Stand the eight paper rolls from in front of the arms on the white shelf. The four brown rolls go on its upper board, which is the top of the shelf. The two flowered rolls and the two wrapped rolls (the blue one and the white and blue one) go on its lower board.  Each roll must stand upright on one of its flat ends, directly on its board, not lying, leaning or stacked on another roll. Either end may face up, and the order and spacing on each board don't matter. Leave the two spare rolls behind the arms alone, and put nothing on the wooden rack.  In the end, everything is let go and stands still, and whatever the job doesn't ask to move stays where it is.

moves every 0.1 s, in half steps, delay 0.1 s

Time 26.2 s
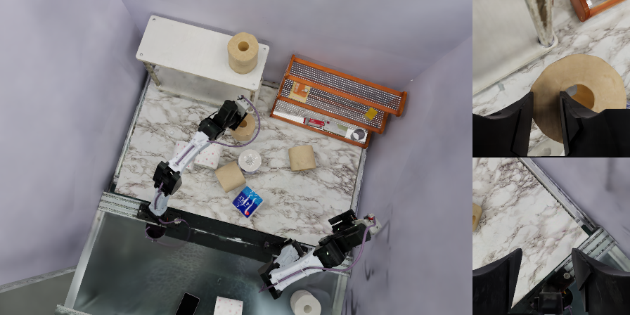C580 R607806241559571539556500417067 L505841357551568553570503429032

L500472500
L500472500505500495490
L500472500505500497490
L500472500505500497490
L500474500505500497490
L500476500
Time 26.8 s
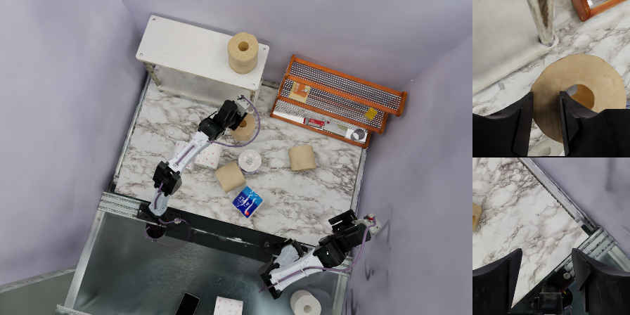C580 R607806241559571539556500417068 L505840357551568554571503429032

L500482500
L502492500
hold
L500508500
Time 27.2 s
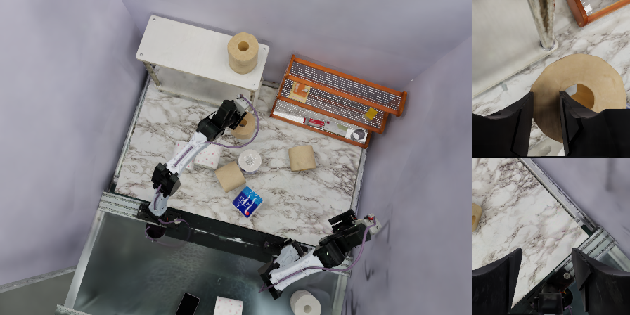C580 R607806241559571539556500417068 L505837357552565555571504429032

L500510500
L500510500
L500510500
L500510500
L500510500
L500510500
L500508500
L490484488501500504490
L481458475505500509490
L461418452514496512490
L443378433524496514490
L424344424534494505490
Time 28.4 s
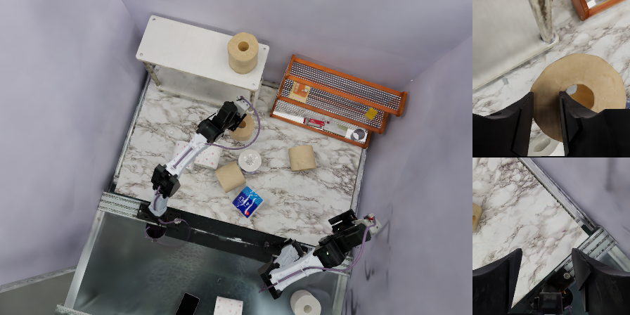C580 R607806241559571539556500417068 L503834354548567556571507430032

L408342422536492501490
L403358447533486495490
L407378474530482490490
L416388510525478483490
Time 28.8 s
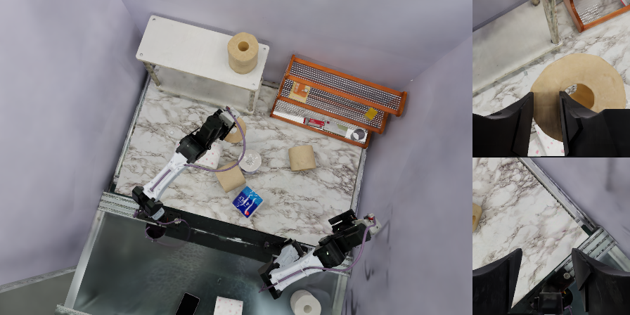C580 R607806241559571539556500417068 L492804340550552569574515435032

L423392531521478479490
L425382556524476473490
L431358569527476466490
L437340574534480461490
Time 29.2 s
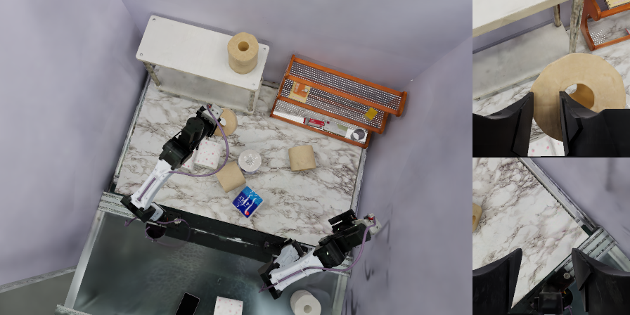C580 R607806241559571539556500417068 L480788343547539579582515444032

L443332583538482459490
L450352604540486461490
L461374626539488465490
L475418646536490473490
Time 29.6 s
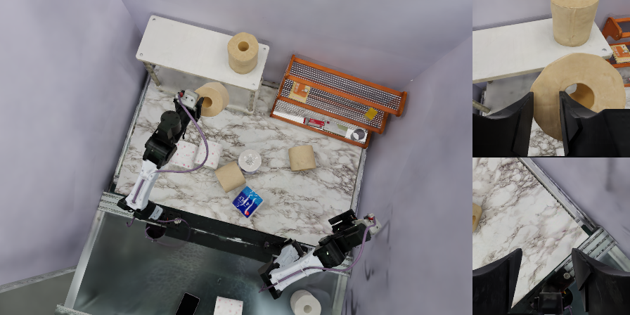C580 R607806241559571539556500417068 L468761353541513590590508458032

L481446655533492481490
L495480643526496486490
L502498628520498491490
L508512596513500494490
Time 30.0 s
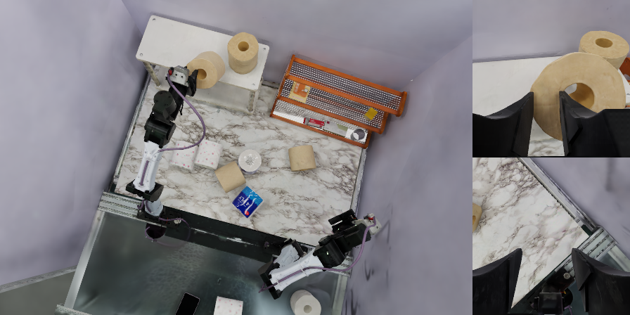C580 R607806241559571539556500417068 L464756374535499594594504465032

L511514574511502496490
L509522546509502495490
L504526529509502495490
L501524520511502496490
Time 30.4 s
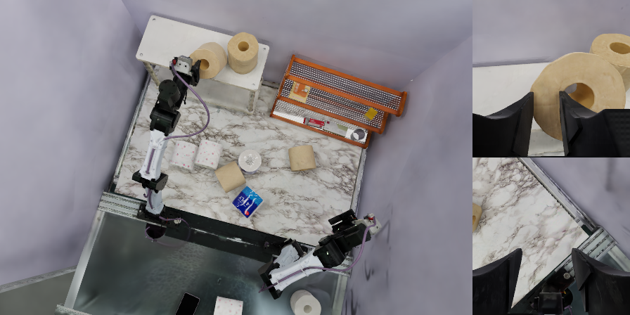C580 R607806241559571539556500417068 L466761384534498594594504466032

L497512510511502496490
L495506507508502499521
L497506510504502499521
L497506510504502501520
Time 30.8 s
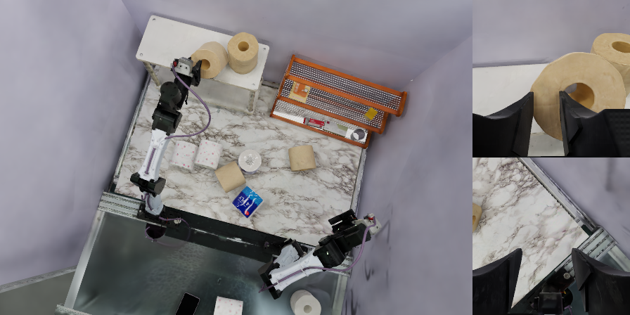C580 R607806241559571539556500417068 L466763385534494594594503466040

L495512507
L495516507
L495518507
L495516507
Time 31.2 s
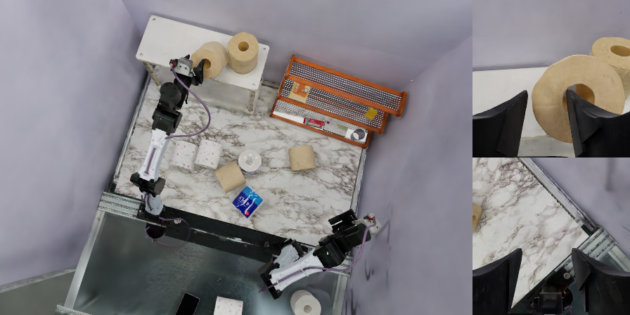C580 R607806241559571539556500417068 L466762385535492593594503465051

L495510505
L498508502
L500506502
L500504500
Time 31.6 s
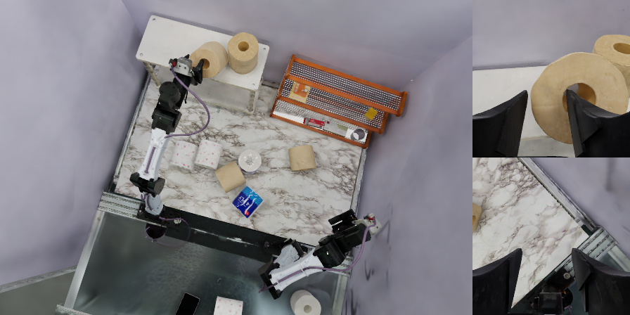C580 R607806241559571539556500417068 L465763386535492593594503465051

L507488509
L515472520502500500500
L518468529506500499500
L521492537506500499500
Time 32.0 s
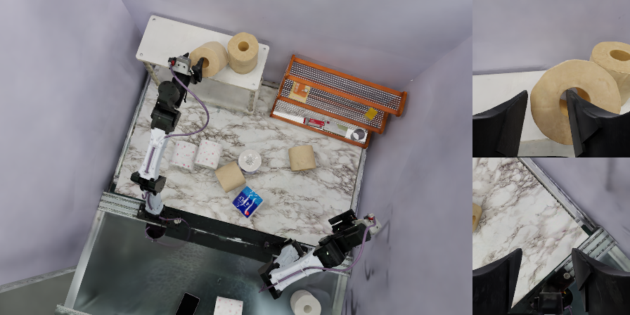C580 R607806241559571539556500417068 L466757386535488593594504465051

L522534544500498500507
L523546548500498500507
L521526539504498499508
L514504528507498497500
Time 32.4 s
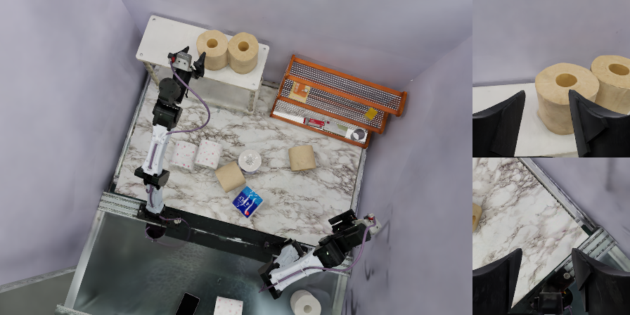C580 R607806241559571539556500417068 L467756390535484592594504465058

L511502522506498499500
L508500515
L508510513
L510512514
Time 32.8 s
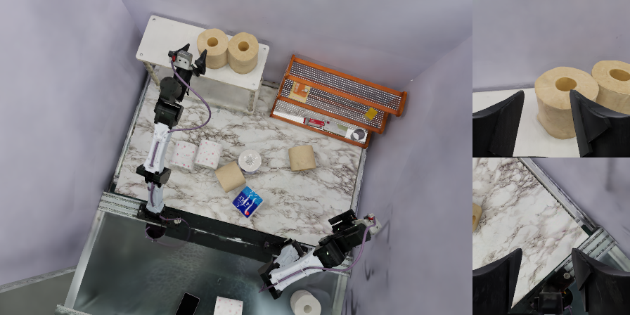C580 R607806241559571539556500417068 L468755391535481592594504465061

L510514514
L510514514
L506514513
L503512510
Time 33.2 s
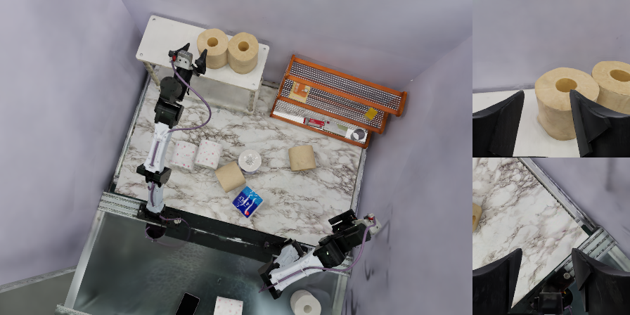C580 R607806241559571539556500417068 L468755392535481592594504465061

L501506504
hold
L500494498
L500496498
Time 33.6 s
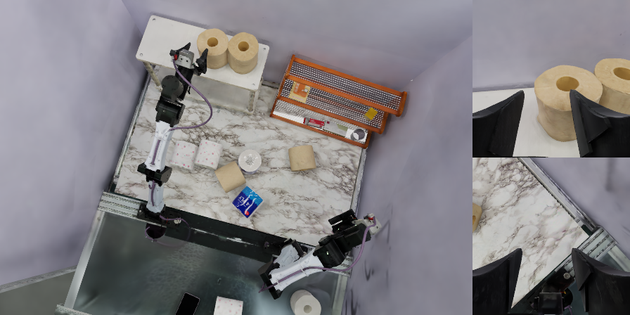C580 R607806241559571539556500417068 L468757393535481592594504465061

L501496496
hold
hold
hold
hold
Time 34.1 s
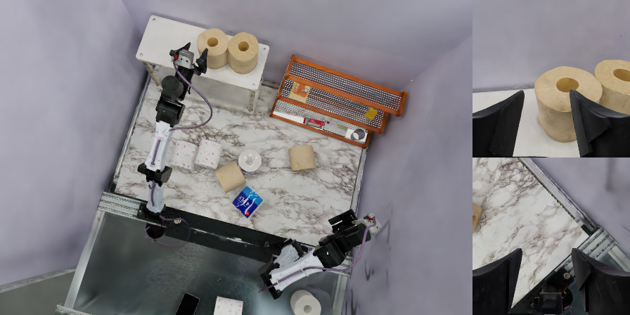C580 R607806241559571539556500417068 L468756393534481592594504466061

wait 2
L491490466497500495500
L483478435495500491500
L485488385483498477500
L487470340479496461500
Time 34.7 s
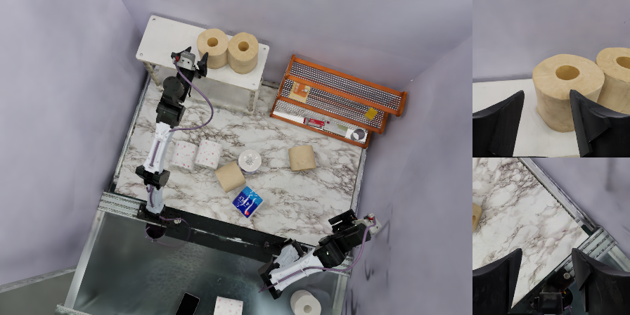C580 R607806241559571539556500417068 L468762390534487593594503466061

L506496321469494449500
L521524327462492442500
L530566349452486438500
L533604369444480441500
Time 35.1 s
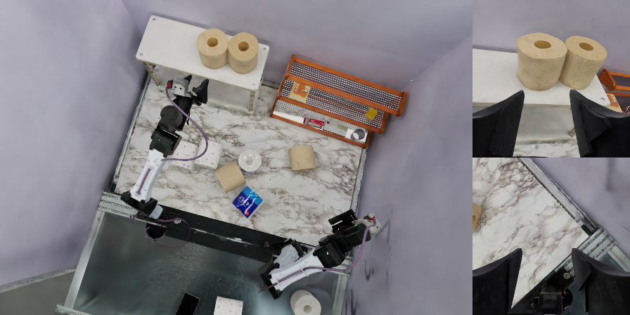C580 R607806241559571539556500417068 L470759362532492594592480467061

L526620376441474445500
L517620373445468447500
L494604362455460449505
L475586355465454448505
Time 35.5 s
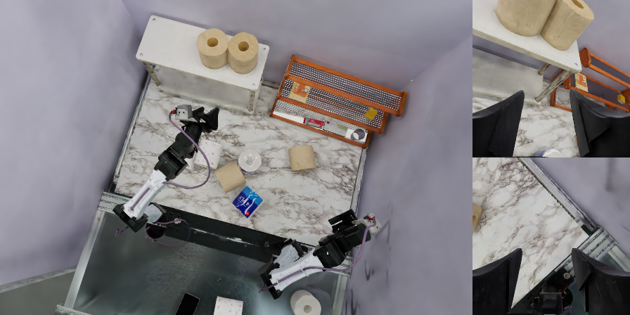C580 R607806241559571539556500417068 L477774340527509596585452481061

L456582356476454454506
L444584360484454459500
L444606373490460472500
L451620382493466481500
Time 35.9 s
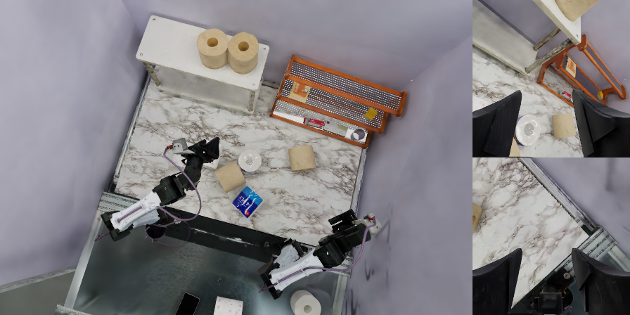C580 R607806241559571539556500417068 L476785314519515597573432496067

L463640395497478495500
L474650403499486504500
L482658413504496511506
L488656415506502513506
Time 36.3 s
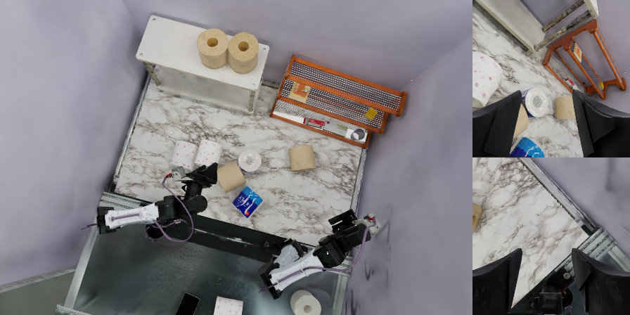C580 R607806241559571539556500417068 L475804294518517597569428500068

L495654422506508503500
L503648428503510492500
L511652437497510467500
L522650447488508446500
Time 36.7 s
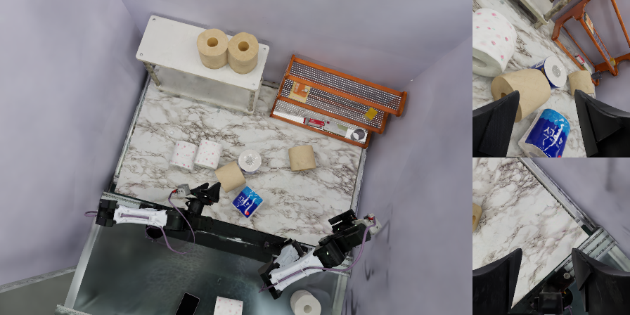C580 R607806241559571539556500417068 L476828279528518594570429493073

L520618471481500424500
L520584491475494411500
L513536510474490413500
L506514517477490422500
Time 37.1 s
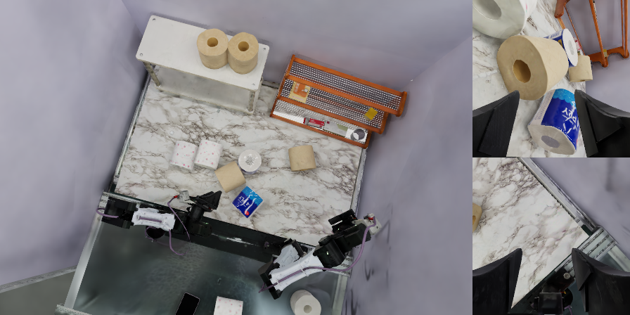C580 R607806241559571539556500417068 L477851274536517592549413497073

L497506522483490447500
L489512523489490466500
L489514517494494485500
L490516513497496495500
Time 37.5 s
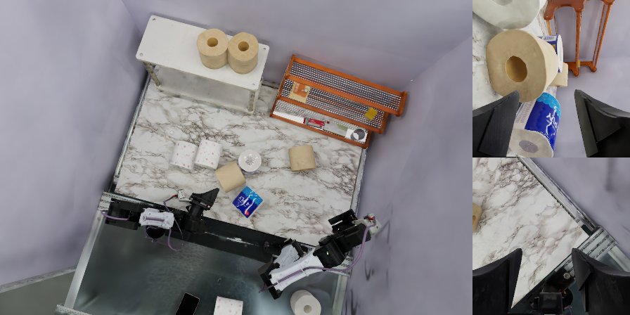C580 R607806241559571539556500417068 L476852276537514592522403506073

L493516507
L493518505499498508500
L493522507501498510500
L491522507500498512500
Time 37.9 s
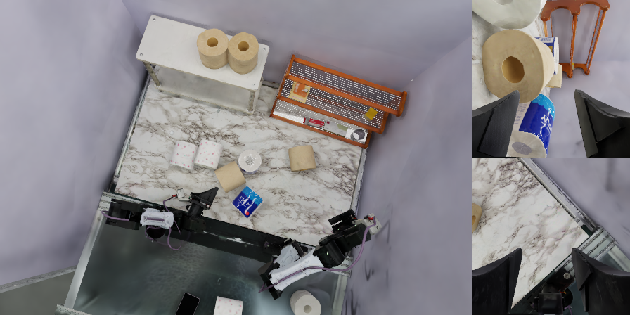C580 R607806241559571539556500417068 L476852277537513592517402508073

L493522505500498512500
L493516503501500510500
L496512501501500508500
L498506502
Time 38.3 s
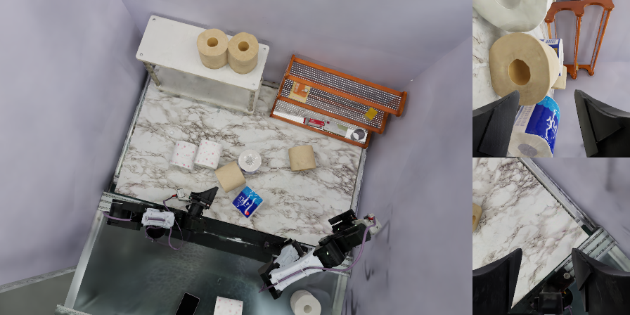C580 R607806241559571539556500417068 L475854277536515592520402508073

L498504502
hold
hold
hold
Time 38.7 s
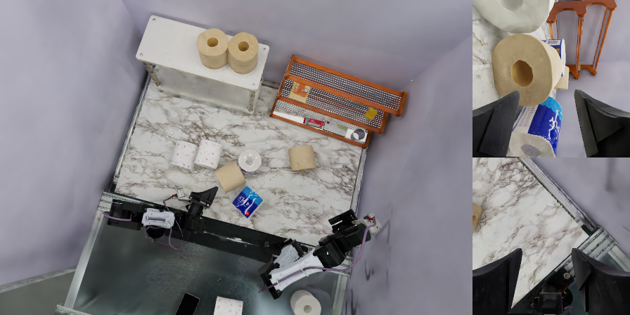C580 R607806241559571539556500417068 L475854277535515592522403508073

L508506515
L517512533
L523510538
L532498531501504494500
L534478513500508486500
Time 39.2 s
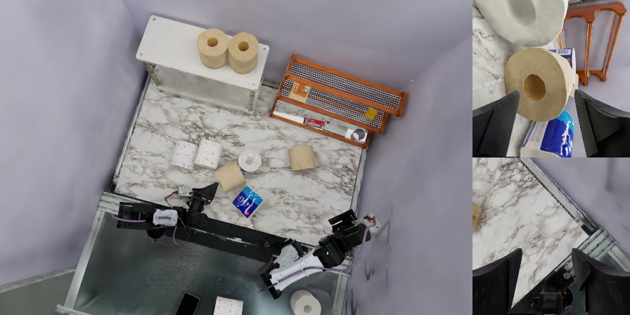C580 R607806241559571539556500417068 L475859283531517593528404508073

L531472509500508484500
L531476511500506486500
L530482517501504490500
L535486525501504490500
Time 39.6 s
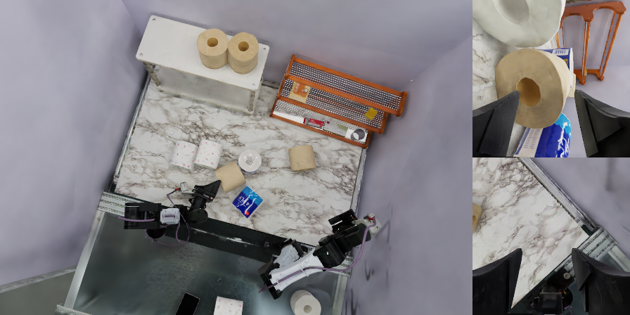C580 R607806241559571539556500417068 L478859286533517593526404508073

L542480528502504488500
L549472525502506486500
L554464518503506482500
L547462507502508484460
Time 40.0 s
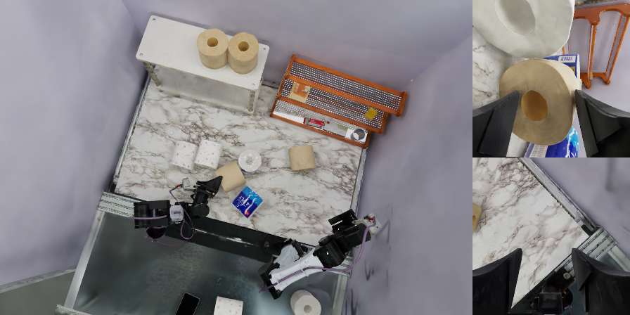C580 R607806241559571539556500417068 L479861290531518593528405509073

L538464502502506484460
L533464499502506484460
L516488498500504498461
L512490498500504498465
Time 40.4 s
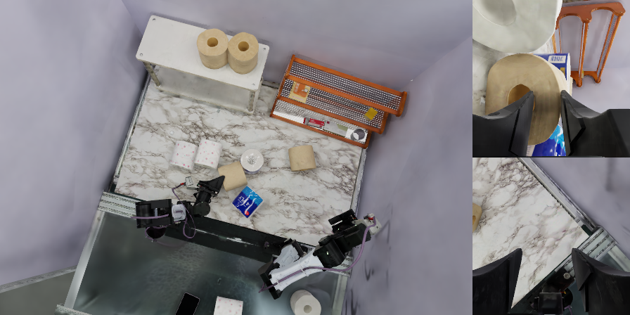C580 R607806241559571539556500417068 L483858291534516593522403508032

L512490498500504498470
L512490500500502498470
L510490499500502498470
L510470499
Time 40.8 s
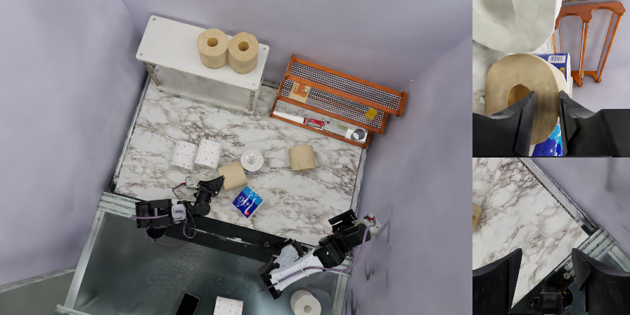C580 R607806241559571539556500417068 L483858291534516593523403508030

L506450499
L506418499
L506392501501500492490
L506400503501498492490
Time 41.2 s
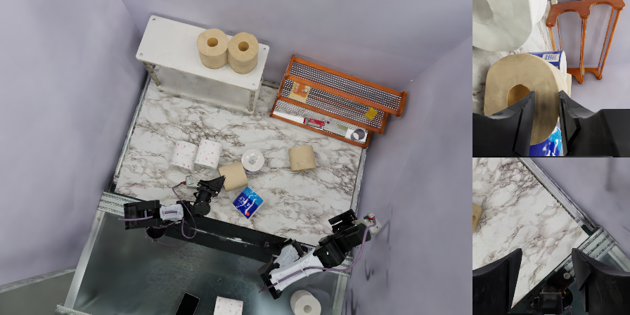C580 R607806241559571539556500417068 L484852291536517592525403508030

L502426502
L500468502
L498490502
L500490502499496494490
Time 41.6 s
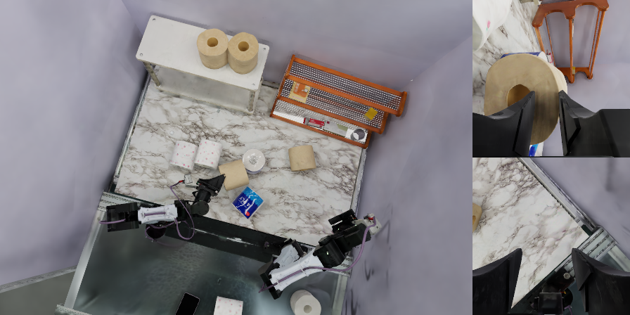C580 R607806241559571539556500417068 L484842291536516592526404507030

L504480503500496488490
L506472503500496484490
L506468503501496482490
L506468503501496482490
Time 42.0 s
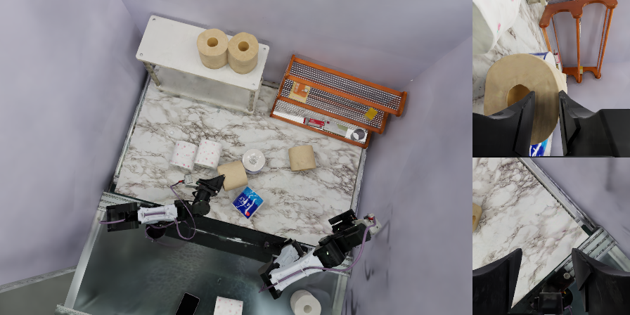C580 R607806241559571539556500417068 L484843291536519592530405508030

L504472503501496482490
L502478502500496486490
L500484502501496490490
L498490502501496494490
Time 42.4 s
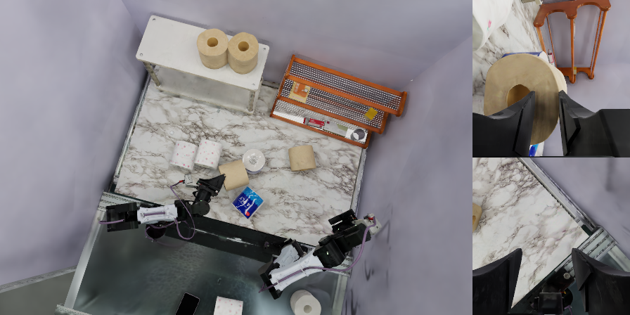C580 R607806241559571539556500417068 L485841291536517592524403508030

L498494502
hold
hold
hold
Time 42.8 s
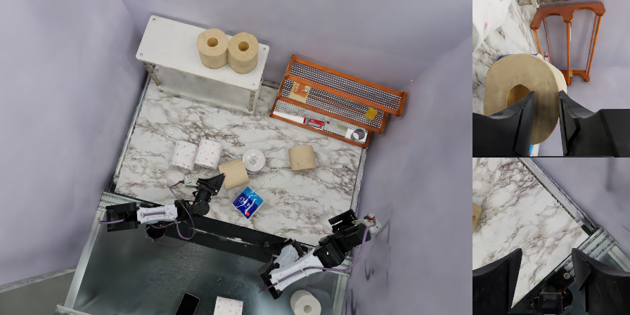C580 R607806241559571539556500417068 L484840291534515593522403508029

hold
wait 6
L491482509505504519490
L483462518511504538490
L460430541523506566490
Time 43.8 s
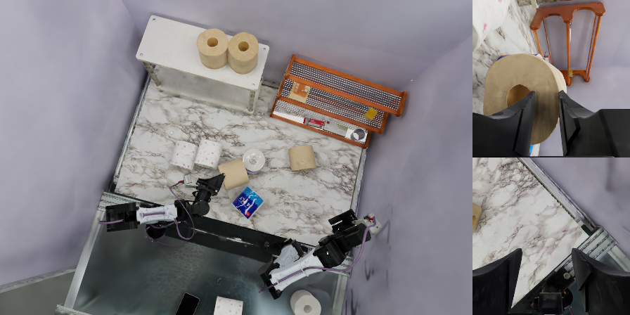C580 R607806241559571539556500417068 L484838291534515593523403507029

L441416558533506590490
L423414574534502602490
L418418575531500608490
L430416577523500602490
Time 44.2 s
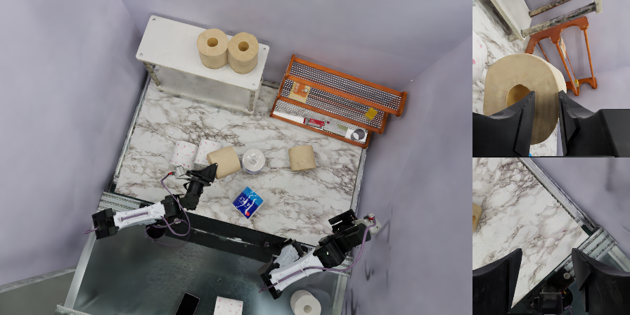C580 R607806241559571539556500417068 L475817301526508596547412495029

L442412576516500597490
L458408583509500590490
L473406587504502583490
L486412599499504579490
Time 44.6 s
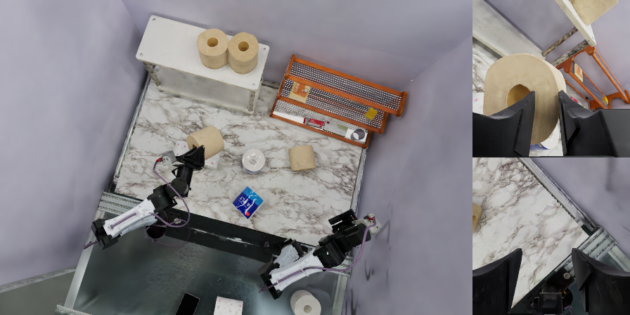C580 R607806241559571539556500417068 L464794314515504599574434492029

L495422606495508578490
L499432615491514575490
L499430619493520574490
L498436613498526570490
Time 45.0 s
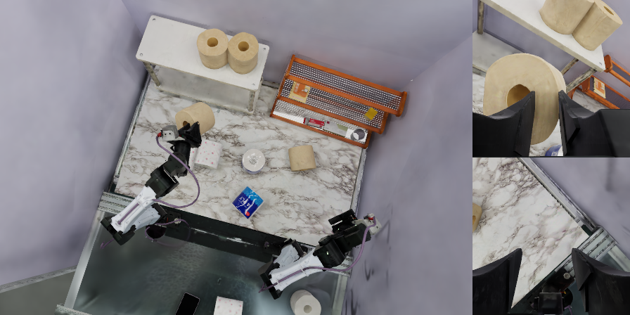C580 R607806241559571539556500417068 L462775333508507599591458495029

L497448607500530569490
L503476577498530556490
L508492556497528546490
L514510526495524532490
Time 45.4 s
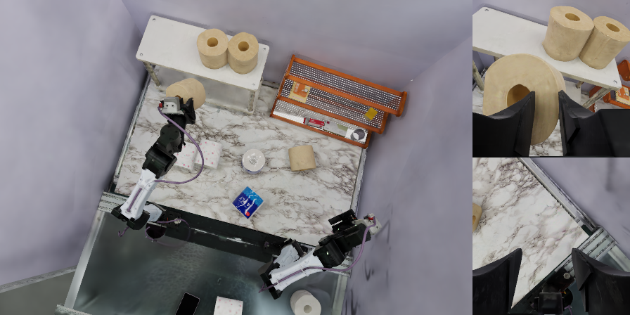C580 R607806241559571539556500417068 L459762349512507599598482490029

L516516513497520522490
L513516506498514514490
L511514508499510510490
L509512509499508508490
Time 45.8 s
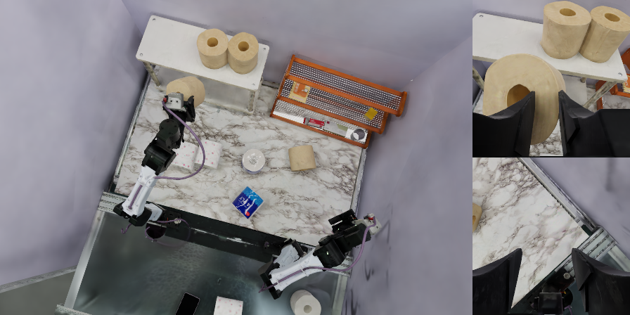C580 R607806241559571539556500417068 L460762350517510598598490484029

L507512509499508506490
L507510509499506506490
L505510509
L505508507
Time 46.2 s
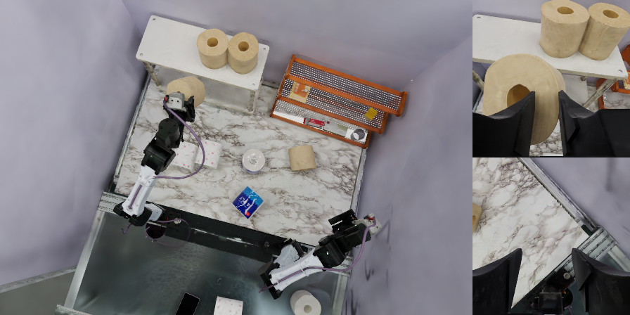C580 R607806241559571539556500417068 L460763351520510598598493481029

L503506505
hold
hold
hold
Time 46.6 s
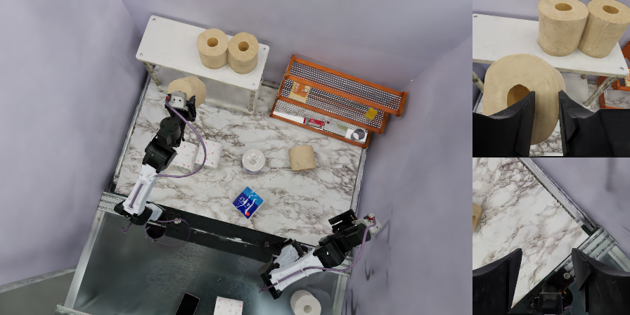C580 R607806241559571539556500417068 L461764351521511597598494480029

L489478521507504507490
L479458543514508516490
L473438561521514525490
L474424565526518530490
L474426583531520535490
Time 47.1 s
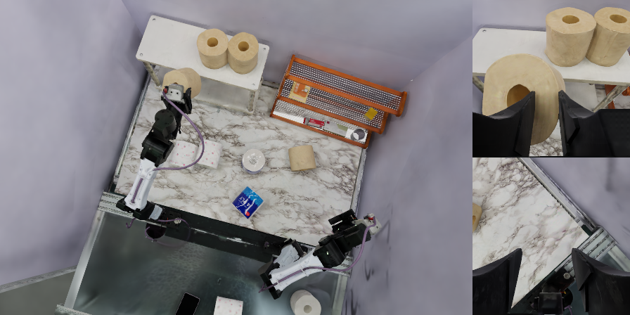C580 R607806241559571539556500417068 L457760359521507597598502479029

L472430605537522540490
L479466614530514533490
L492498612523510524490
L512526581510508514490
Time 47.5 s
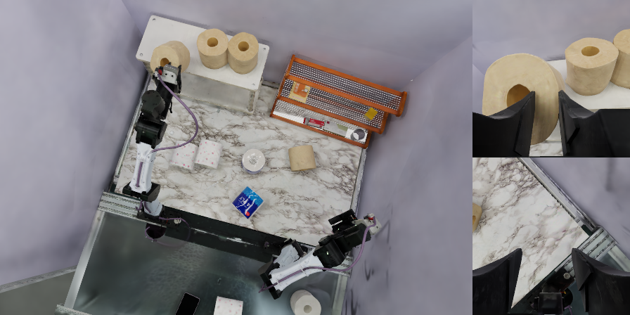C580 R607806241559571539556500417068 L450753376525497597595520476029

L522522556507506505490
L519508521510506499490
L512496500512504498490
L511506492510504497490
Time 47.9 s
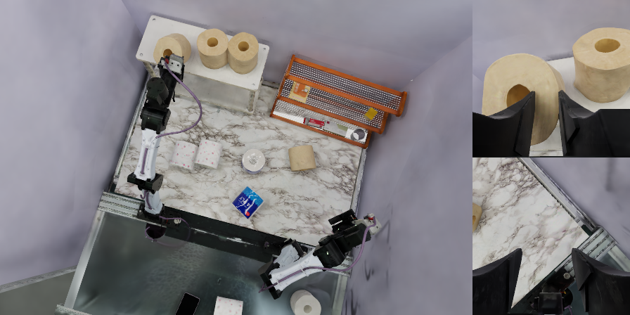C580 R607806241559571539556500417068 L451761387527499596594524474029

L508506485507504497490
L510502487502504498521
L510500489500502498521
L510500489498504500520
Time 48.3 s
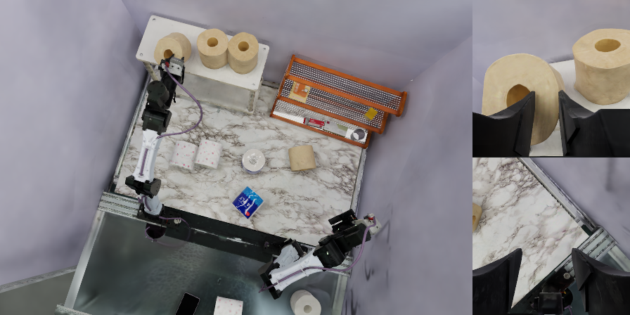C580 R607806241559571539556500417068 L451762387527494596594525475038

L508502489
L505502491
L510502489
L507502491
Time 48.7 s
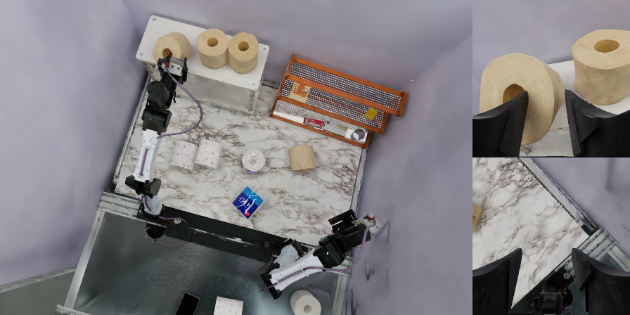C580 R607806241559571539556500417068 L451762387527494596594525475049

L505502491
L503502490
L503502492
L503502494
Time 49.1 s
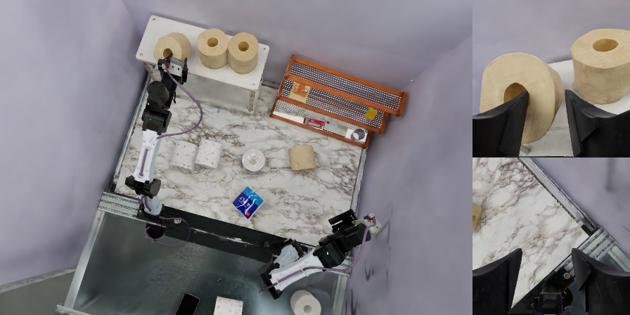C580 R607806241559571539556500417068 L452762386528494596593525474049

hold
L502506500
L500506500
L500506500
